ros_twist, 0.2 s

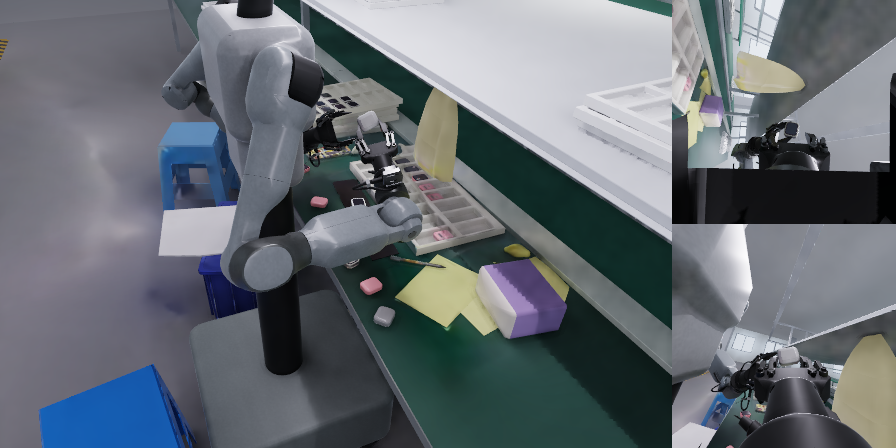R 262 -29 339, 15 93 32, 94 -23 23, 52. L 239 26 315, 44 -77 46, -11 47 88, 68. Camera -251 -1084 878, 30 75 -59, 93 -37 0

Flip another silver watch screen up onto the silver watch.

right_twist: {linear: {x: 0.005, y: -0.008, z: 0.002}, angular: {x: 0.00, y: 0.00, z: 0.00}}
right_gripper: {position: 0.025}
left_twist: {linear: {x: 0.011, y: -0.019, z: 0.011}, angular: {x: 0.00, y: 0.00, z: 0.00}}
left_gripper: {position: 0.069}
